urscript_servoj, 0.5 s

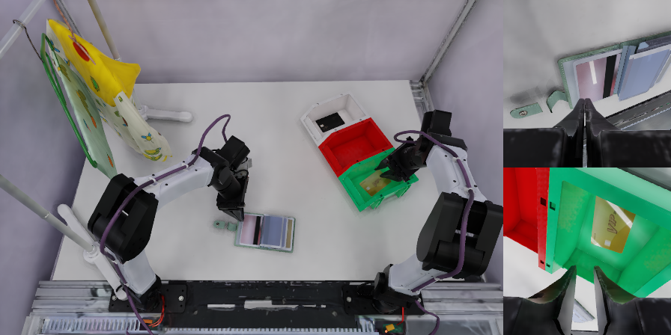R joints -16 92 65 -43 -14 37, 334 -334 93, 39 15 -91, -69 -60 -39, 19. L joints -36 102 67 -46 17 -28, 215 64 48, -6 -32 -94, -15 -93 33, 0. Camera -134 2 972, 48 3 -88, 1 -100 -3
servoj([-0.2787, 1.5980, 1.1346, -0.7527, -0.2482, 0.6505]) # right
rq_move(197) # right
servoj([-0.6320, 1.7800, 1.1648, -0.8007, 0.2910, -0.4925]) # left
rq_move(255) # left

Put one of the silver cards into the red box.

servoj([-0.2098, 1.4418, 1.2154, -1.0027, -0.3408, 0.6106]) # right
rq_move(218) # right
